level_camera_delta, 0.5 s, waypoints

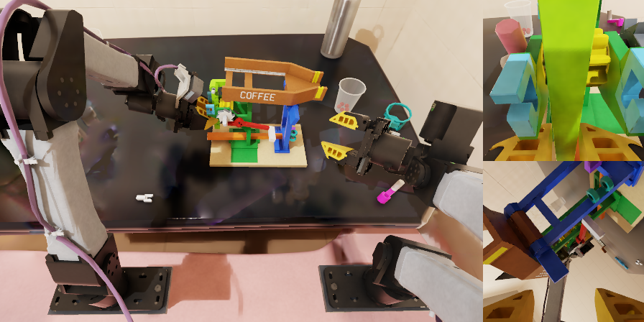R 180 389 338, -76 24 61, -23 78 -59, 39. L -66 453 448, 96 30 1, -1 5 -100, 14. Camera 547, 0 82 57, 100 0 0

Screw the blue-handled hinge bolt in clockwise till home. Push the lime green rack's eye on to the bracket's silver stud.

R500500500500501499501 L508516495495501492486
